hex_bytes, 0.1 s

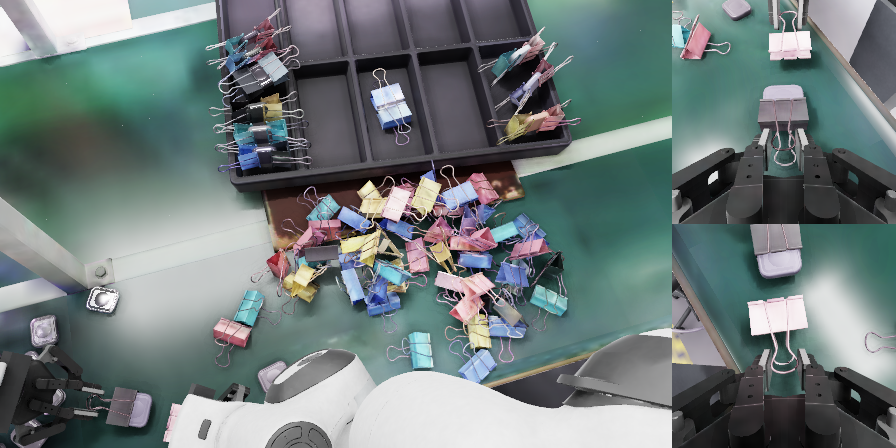R -177 894 44, -43 89 13, 27 0 96, 23. L -356 882 82, 61 79 -6, -18 6 -98, 22. Camera 936, 0 93 37, 100 0 0

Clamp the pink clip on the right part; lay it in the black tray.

7F97FA827800800800FF6800800800800800800FFC
